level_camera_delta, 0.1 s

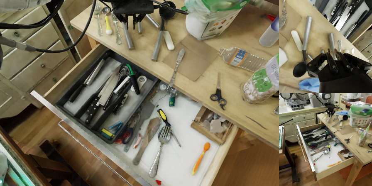R -39 552 605, -2 100 4, -100 -2 -6, 20. Camera 850, 0 89 45, 100 0 0

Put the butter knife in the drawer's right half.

R525498458500509498500
